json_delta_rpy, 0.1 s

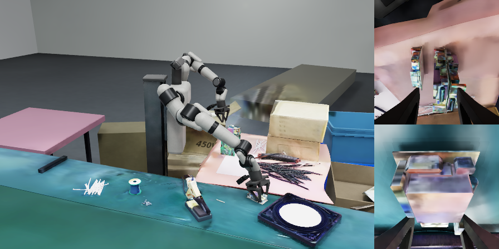R 502 -519 22, 32 -23 -92, 61 79 2, 49. L 308 218 135, 20 -10 -97, 48 87 1, 41. Base. Camera 325 -1875 863, -12 93 -34, 99 12 0

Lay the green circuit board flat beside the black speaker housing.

{"right": {"position": {"x": 1.7, "y": 1.1, "z": 0.7}, "rotation": {"roll": -0.1, "pitch": -0.1, "yaw": 0.2}, "grip": 0.48}, "left": {"position": {"x": -3.4, "y": 3.8, "z": -3.7}, "rotation": {"roll": 0.4, "pitch": 0.6, "yaw": 0.2}, "grip": 0.46}}
